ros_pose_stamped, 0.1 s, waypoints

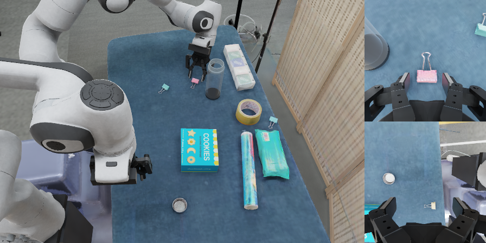R 318 -239 302, -5 0 -100, -100 -1 5, 85. L 563 381 26, -21 -43 -88, -91 43 1, 50. Camera 454 -563 999, 3 58 -82, 100 -4 0
right_pose: {position: {x: 0.3177, y: -0.2393, z: 0.3023}, orientation: {x: 0.711, y: -0.703, z: -0.015, w: 0.017}}
right_gripper: {position: 0.0849}
left_pose: {position: {x: 0.5632, y: 0.3813, z: 0.0259}, orientation: {x: 0.520, y: -0.818, z: 0.130, w: 0.209}}
left_gripper: {position: 0.0501}

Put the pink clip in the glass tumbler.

left_pose: {position: {x: 0.5608, y: 0.3804, z: 0.0237}, orientation: {x: 0.523, y: -0.819, z: 0.126, w: 0.198}}
left_gripper: {position: 0.0500}
